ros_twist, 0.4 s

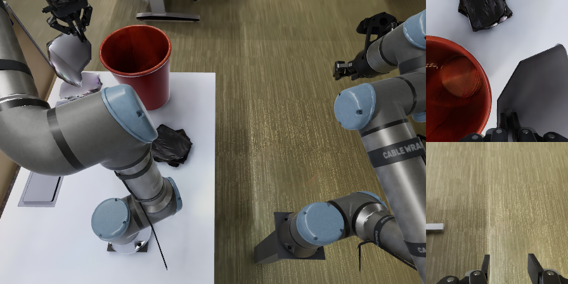R 377 -372 1197, 47 -1 -88, -2 -100 1, 44. L 505 426 1211, 0 0 -100, -66 76 0, 9. Camera -161 9 1763, 48 0 -88, 2 -100 1

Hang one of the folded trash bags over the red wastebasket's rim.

right_twist: {linear: {x: 0.000, y: 0.000, z: 0.000}, angular: {x: 0.00, y: 0.00, z: 0.00}}
right_gripper: {position: 0.045}
left_twist: {linear: {x: 0.036, y: -0.031, z: -0.032}, angular: {x: -0.09, y: 0.06, z: 0.00}}
left_gripper: {position: 0.000}
